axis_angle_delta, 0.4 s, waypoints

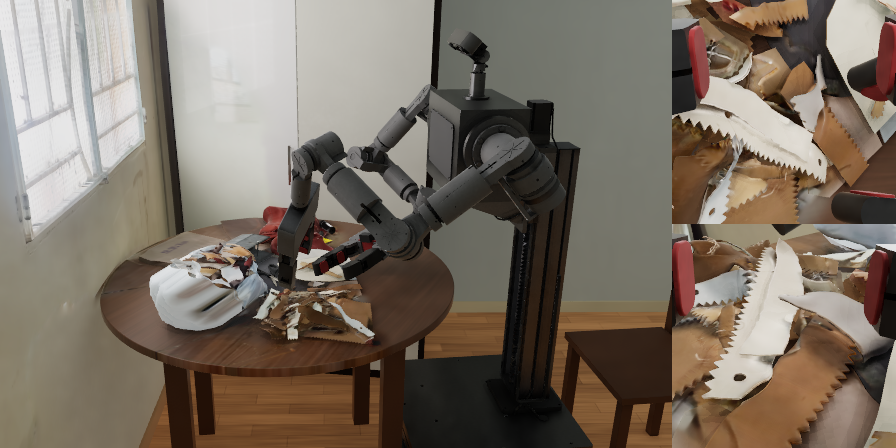R 384 -39 72, 74 67 -12, 64 -74 -21, 106. L 495 21 116, 2 -57 -82, -46 -73 50, 106. Camera 561 1777 880, -10 -93 -34, -99 10 0

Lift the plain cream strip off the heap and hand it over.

right gripper: 10.6
left position: 0.1 -0.1 -0.4; rotation: 0.38 -0.19 -0.90 0.5
